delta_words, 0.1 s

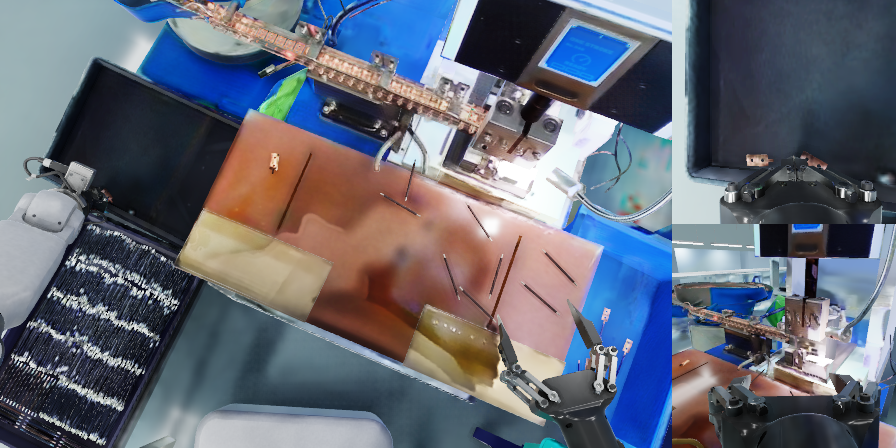R 245 607 59, -20 26 94, 98 -2 21, 88. L -532 1036 374, -18 85 49, 87 37 -33, 0. Camera 771, 0 96 27, 100 0 0

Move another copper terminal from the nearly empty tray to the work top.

L right 9 down 2 near 4 tipnear 1 tipright 1
